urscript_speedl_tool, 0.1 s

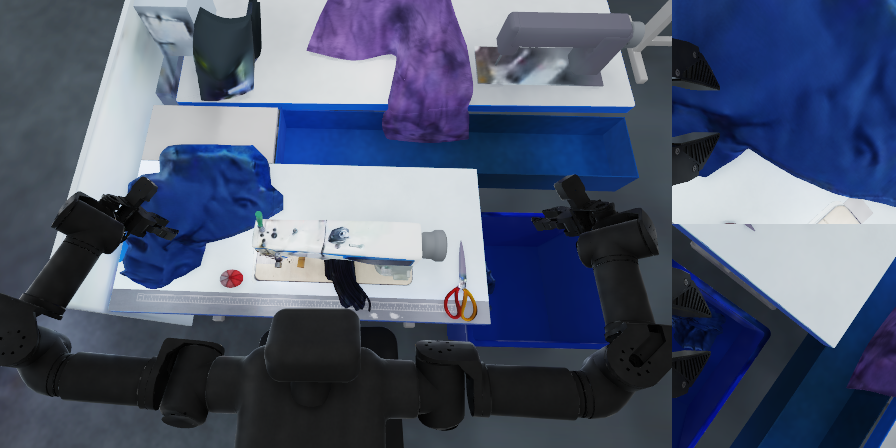R 587 1036 360, -10 93 35, 85 -11 52, 32. L -520 1078 345, 15 98 14, 74 -2 -67, 41. Camera 1209, -1 95 31, 100 1 0

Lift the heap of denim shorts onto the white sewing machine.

speedl(in_tool([0.059, -0.016, -0.014, 0.07, 0.13, -0.10]), a=5) # right
rq_move(164) # right
speedl(in_tool([0.020, -0.040, 0.010, 0.05, 0.11, -0.25]), a=5) # left
rq_move(159) # left
